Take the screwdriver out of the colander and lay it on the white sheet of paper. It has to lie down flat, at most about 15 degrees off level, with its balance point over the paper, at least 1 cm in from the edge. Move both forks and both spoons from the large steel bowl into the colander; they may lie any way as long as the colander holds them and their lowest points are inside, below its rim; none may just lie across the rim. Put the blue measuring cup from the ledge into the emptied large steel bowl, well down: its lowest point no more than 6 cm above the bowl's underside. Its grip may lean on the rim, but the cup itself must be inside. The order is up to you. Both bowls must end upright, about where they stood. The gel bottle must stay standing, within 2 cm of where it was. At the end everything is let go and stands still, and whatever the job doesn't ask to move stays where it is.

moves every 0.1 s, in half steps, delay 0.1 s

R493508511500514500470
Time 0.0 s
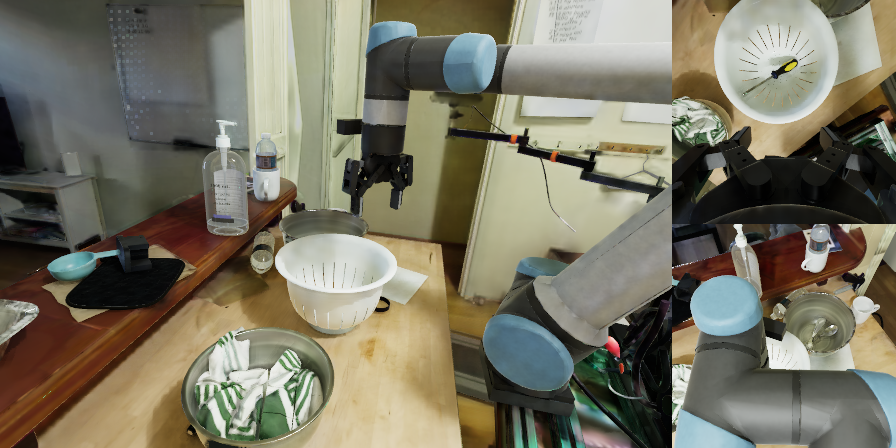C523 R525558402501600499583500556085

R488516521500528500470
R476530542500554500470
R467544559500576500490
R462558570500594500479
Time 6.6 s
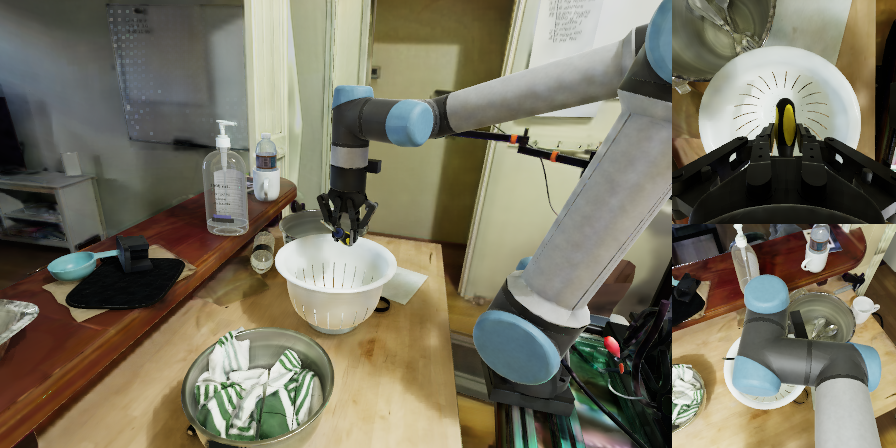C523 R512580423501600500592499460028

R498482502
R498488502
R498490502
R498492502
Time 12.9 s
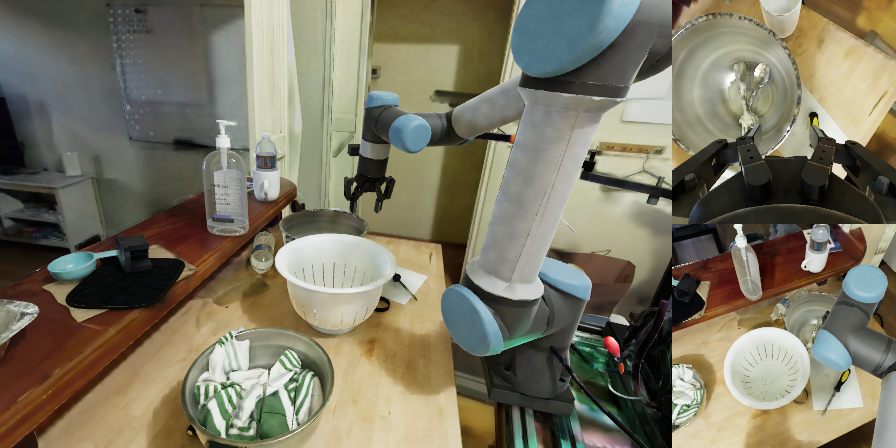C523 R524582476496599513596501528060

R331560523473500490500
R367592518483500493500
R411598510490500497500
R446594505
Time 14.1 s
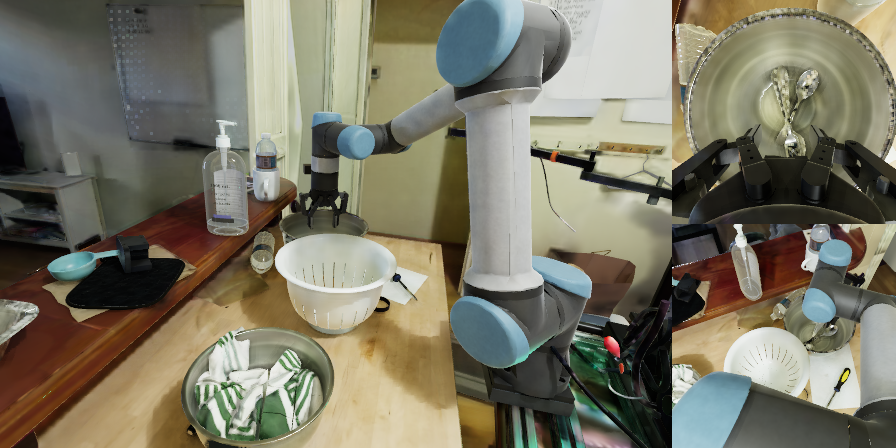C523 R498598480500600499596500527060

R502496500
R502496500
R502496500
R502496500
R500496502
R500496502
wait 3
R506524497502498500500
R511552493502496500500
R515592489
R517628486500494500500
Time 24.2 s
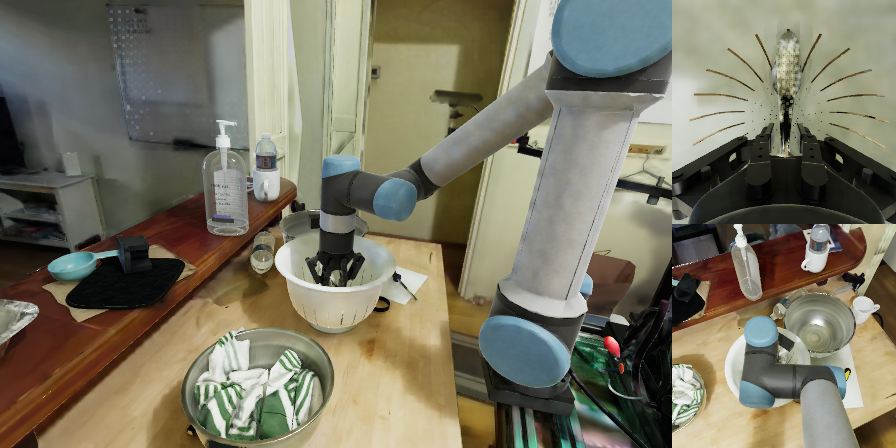C523 R507613419499600500595500530033

hold
hold
hold
hold
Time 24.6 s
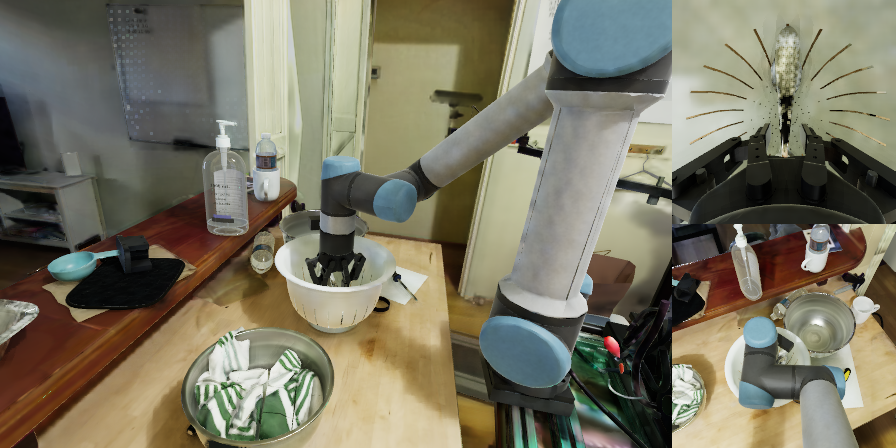C523 R508614419500600500595500530038

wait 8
R498472502
R498446502
R492398501
R488356499
R461328493500516502500
R437312487500532502500
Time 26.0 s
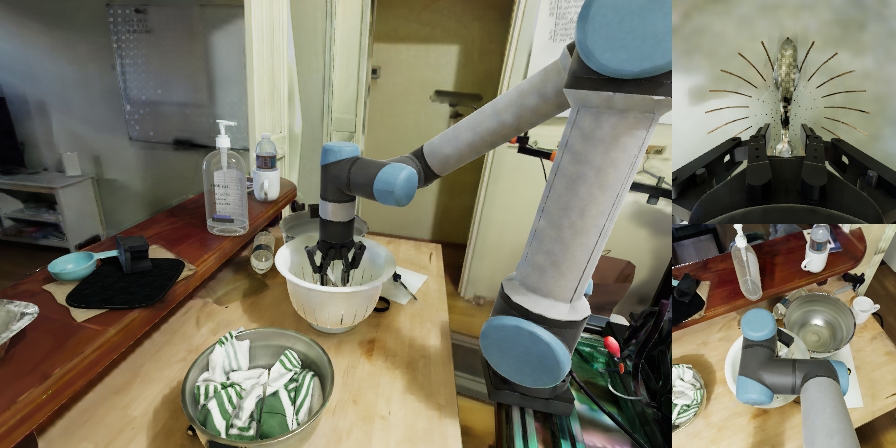C523 R507604419501600500595499530038

R408312480500548502500
R385314474500556502500
R363328468500564502500
R346342463500566502500
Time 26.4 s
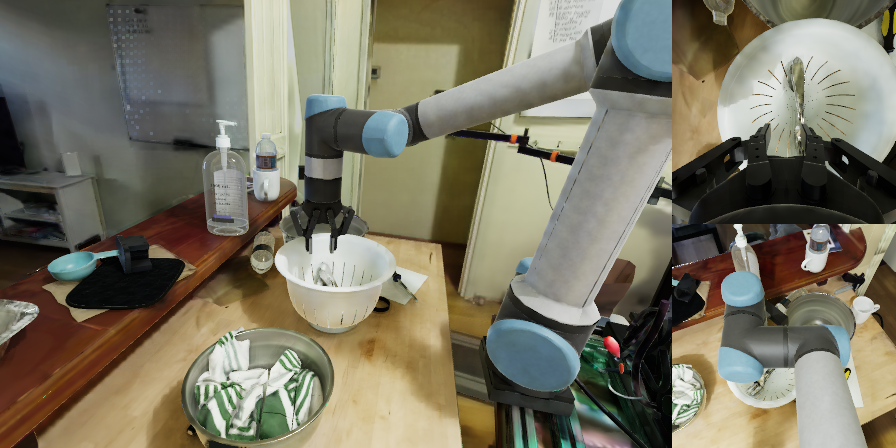C523 R497583418500600500599500514038

R328368459500570500540
R315388456500572500540
R301418453498572500540
R293442452500570500540
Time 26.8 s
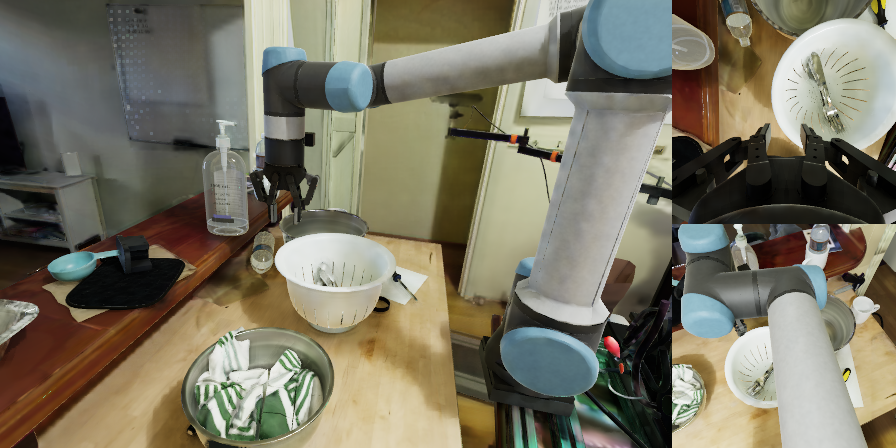C523 R478566414500600500599500485042

R287464452500568500539
R283482451500568500524
R281492451500566500509
R281498451500566500507
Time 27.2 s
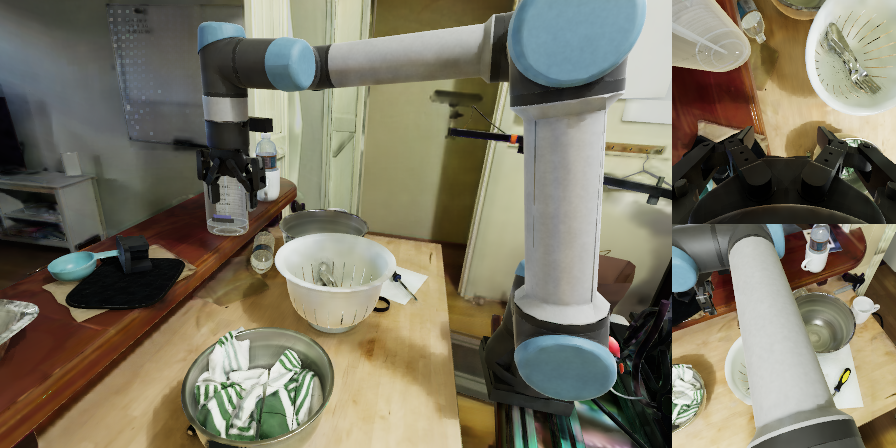C523 R453560409500600500591500458080

R281502451500566500500
R283504451500566500500
R301506453500560500500
R320506458500556500500
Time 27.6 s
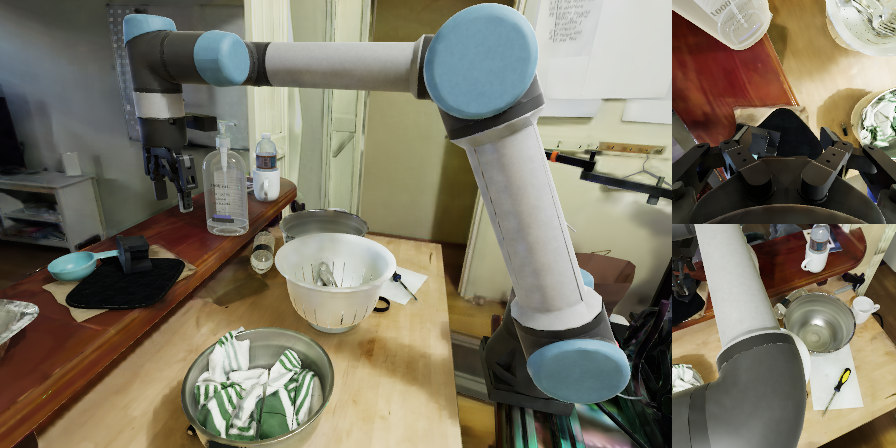C523 R426560403500600500576500435085

R358506464500544500500
R391504471500534500500
R430504480500522500500
R459504488500512500500
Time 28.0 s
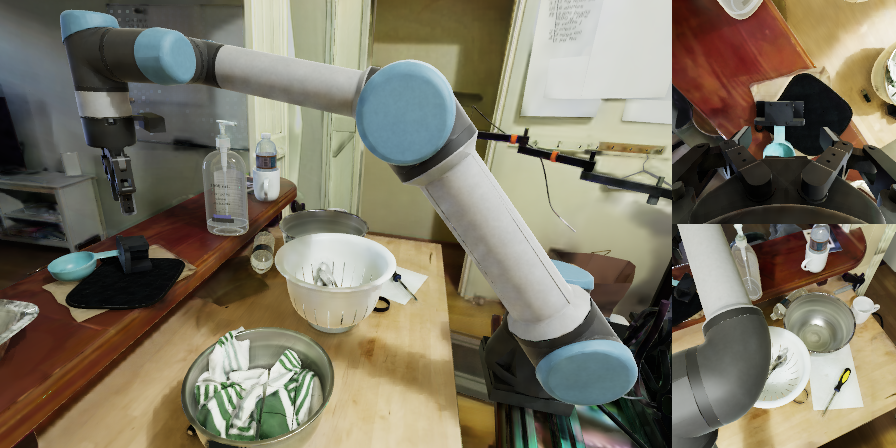C523 R408560399500600500561500421085

R477502492500506500500
R490502495
R494502497
R498502496
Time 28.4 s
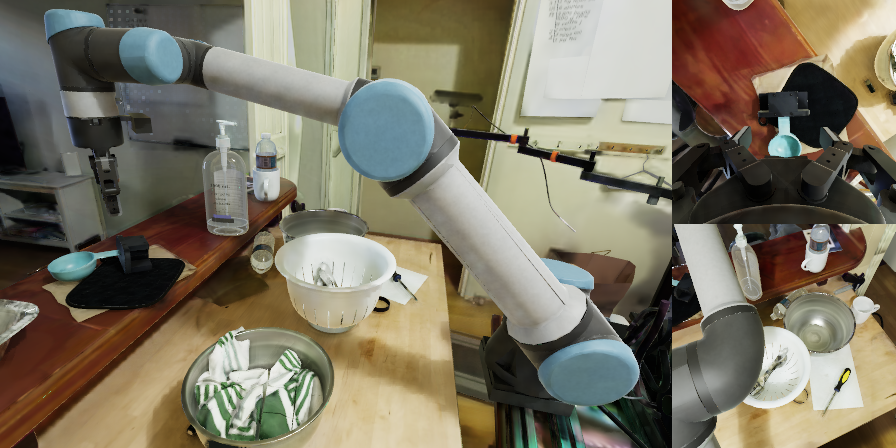C523 R404560398500600500558500419085

hold
hold
hold
hold
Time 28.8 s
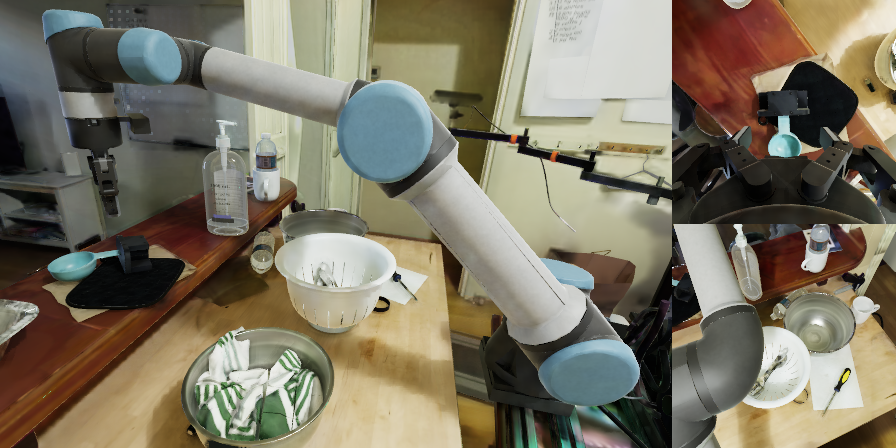C523 R404560398500600500558500419085

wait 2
R513516513
R524534526500496500500
R535562535500494500500
R542584541500492500500
R533586533500494502500
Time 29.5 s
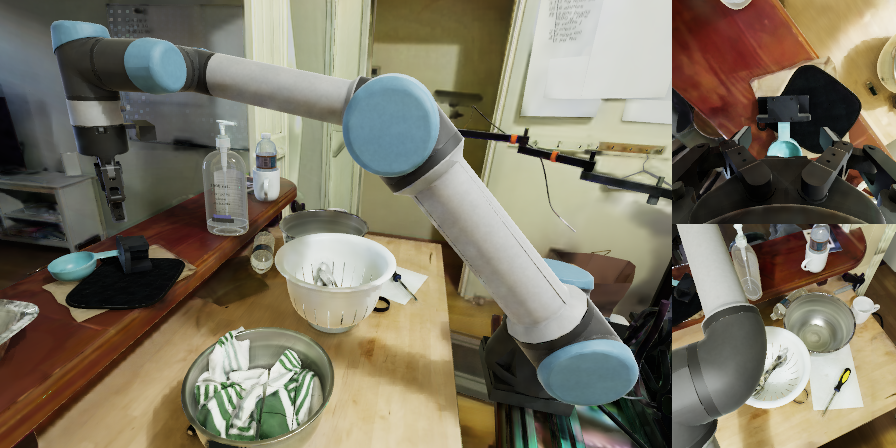C523 R406565400500600500559500419085

R524584522
R515570515
R509560507
R505538506500500500460
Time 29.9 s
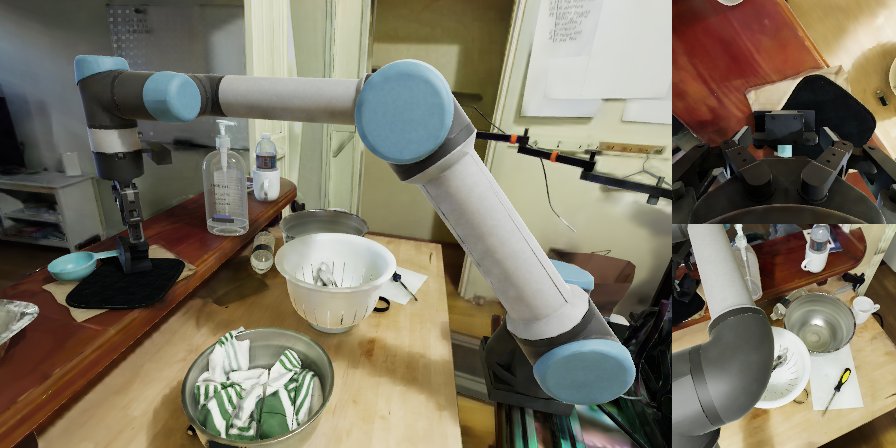C523 R409576403500600500561500420085

R502522504500500500460
R502508504500500500460
R502504504
R502502504500500500460
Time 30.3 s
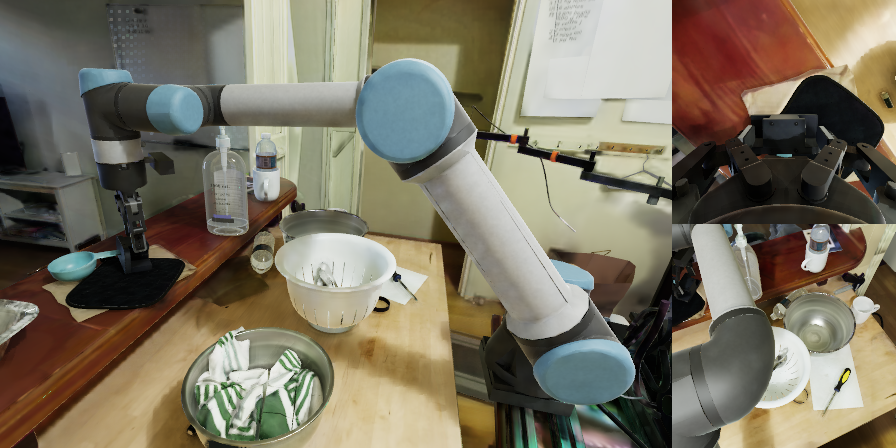C523 R409579403500600500561500421069

R502500504500500500460
R500500502500500500460
R500498502500500500460
R500498502500500500460
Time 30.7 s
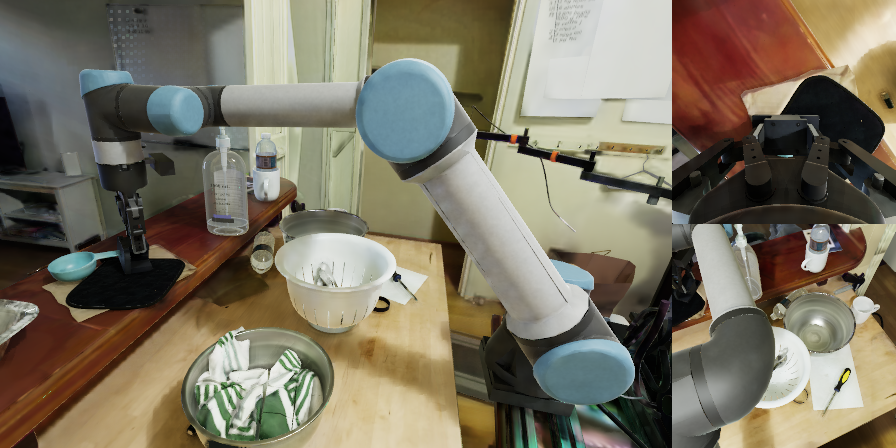C523 R409580403500600500561500421050

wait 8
R502474500
R504448500
R524420494
R541398490
R551404488
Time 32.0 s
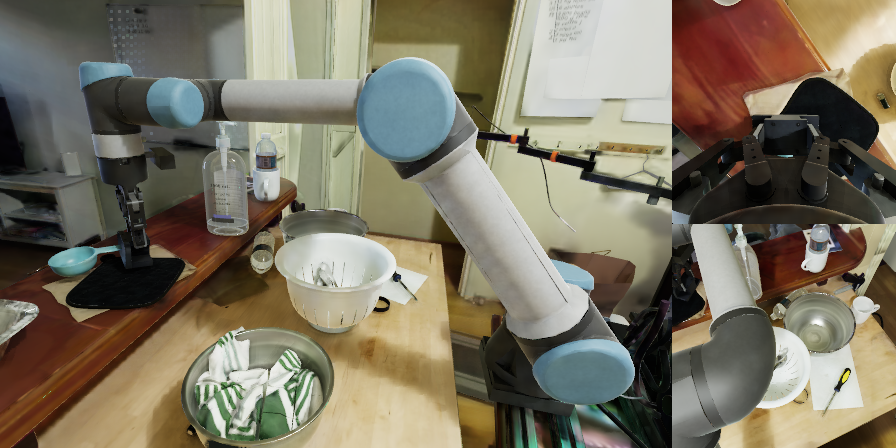C523 R410576403501600500561500421050

R557418487
R545444490
R531466491
R518480494
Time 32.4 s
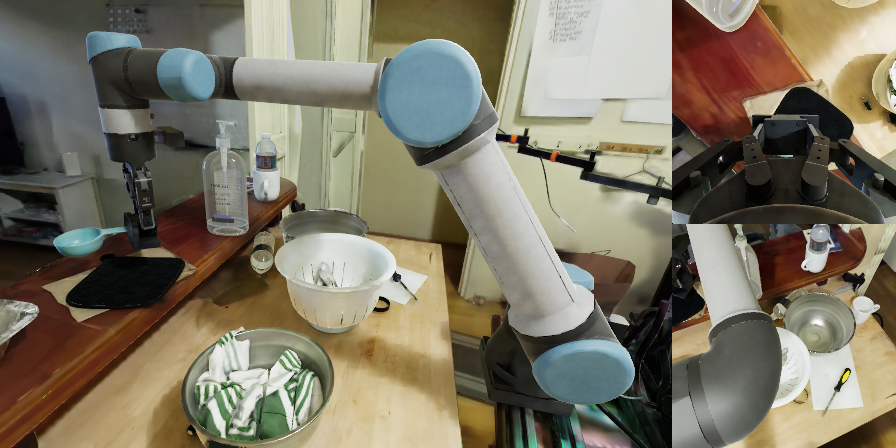C523 R416566402500600500561500421050

R510490497
R504494498
hold
hold
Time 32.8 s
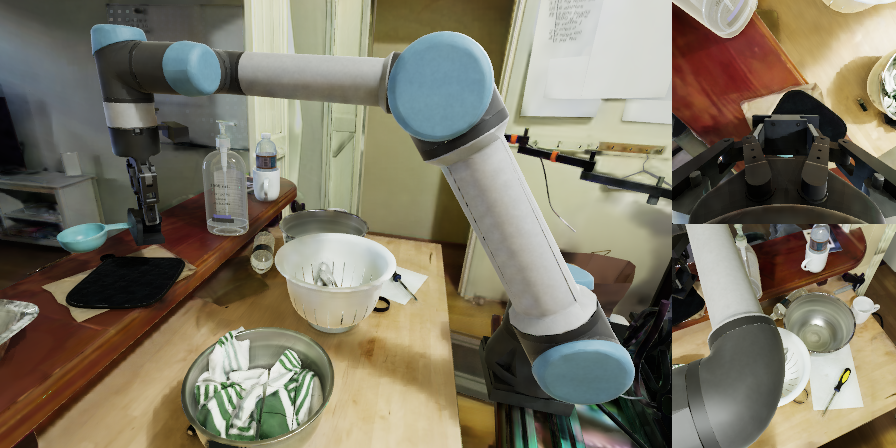C523 R418564401500600500561500421050

R496502500
R496502500
R496502500
R496502500
R498504500
R498504500
hold
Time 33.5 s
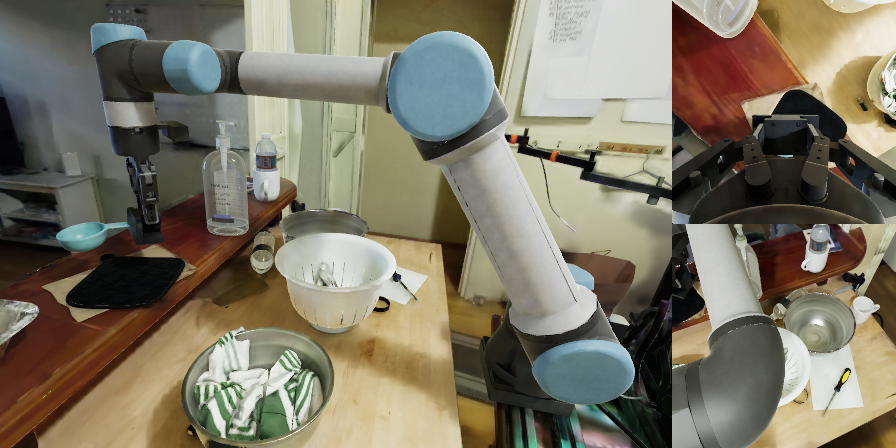C523 R418564401500600500561500421050

hold
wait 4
R524500504
R549502508
R600504515
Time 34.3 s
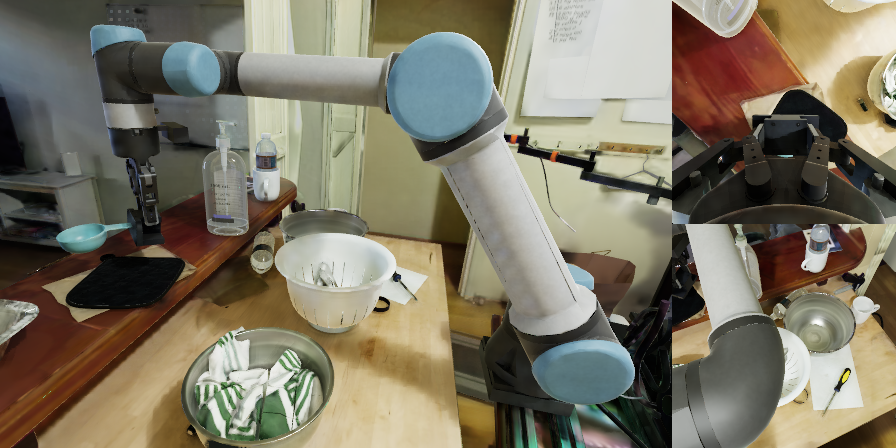C523 R418564401500600500561500421050

R640504522
R677504531
R700506537
R709506552
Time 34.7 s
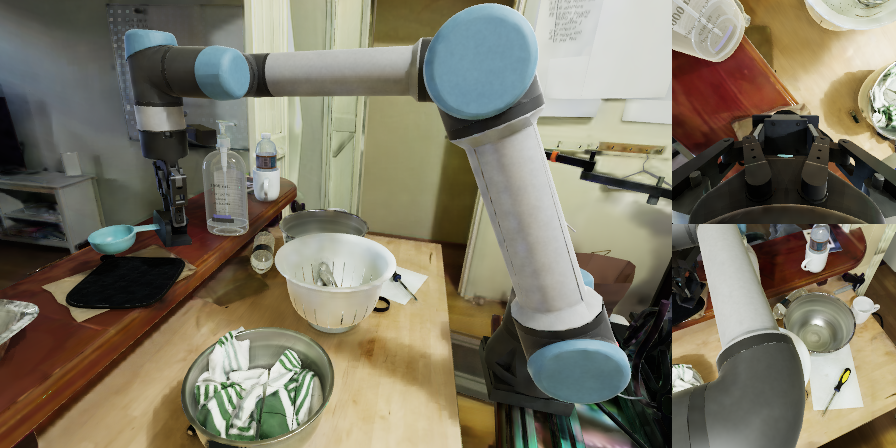C523 R433565404500600500561500421050

R713508566
R706510586
R698510605
R684512627
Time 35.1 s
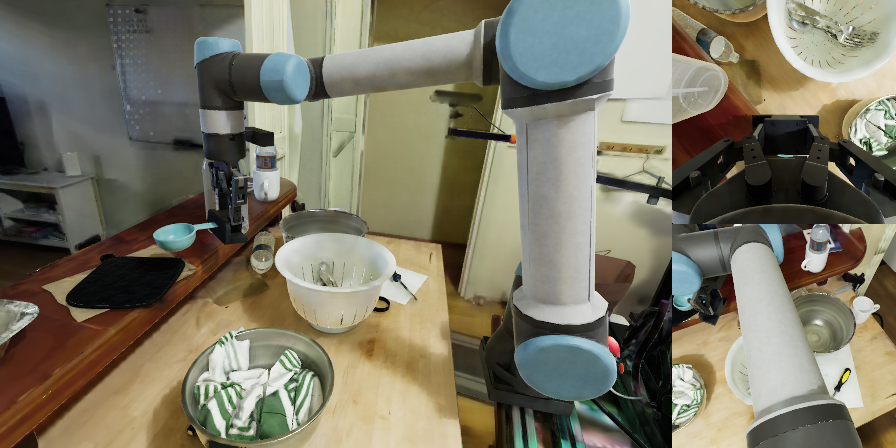C523 R457566412500600500561500421050

R669512644
R651512664
R636512677
R623510686
